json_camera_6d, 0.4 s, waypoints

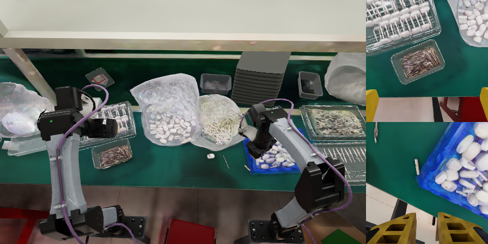R 308 129 898, 9 58 81, 81 -52 28, 16. L -297 23 760, 2 9 100, 100 1 -2, 93. Camera 965, -1 -54 -84
{"right": {"position": [0.308, 0.129, 0.898], "rotation": [-0.582, -0.629, 0.515, 0.808, -0.517, 0.282], "gripper": 0.016}, "left": {"position": [-0.297, 0.023, 0.760], "rotation": [0.015, -0.996, 0.085, 1.000, 0.014, -0.018], "gripper": 0.093}}

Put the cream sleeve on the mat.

{"right": {"position": [0.288, 0.170, 0.957], "rotation": [-0.698, -0.426, 0.575, 0.691, -0.612, 0.386], "gripper": 0.015}, "left": {"position": [-0.297, 0.023, 0.760], "rotation": [0.015, -0.996, 0.085, 1.000, 0.014, -0.018], "gripper": 0.093}}
